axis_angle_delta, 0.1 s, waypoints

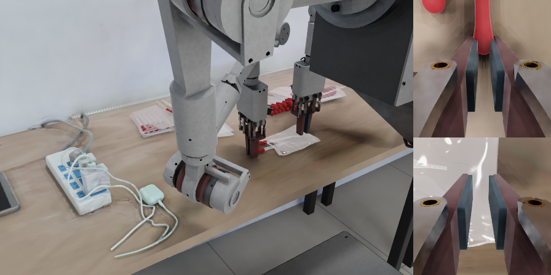R 315 -119 29, -1 1 -100, -2 -100 -1, 12. L 315 53 17, 0 -8 -100, -100 7 -1, 8. Camera -372 612 569, 74 -45 -50, -53 -85 -1

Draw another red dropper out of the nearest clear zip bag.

right position: 0.0 0.0 0.0; rotation: -0.03 -0.99 0.10 0.5; gripper: 1.1
left position: 0.2 1.8 0.0; rotation: -0.13 0.48 0.87 0.5; gripper: 0.4
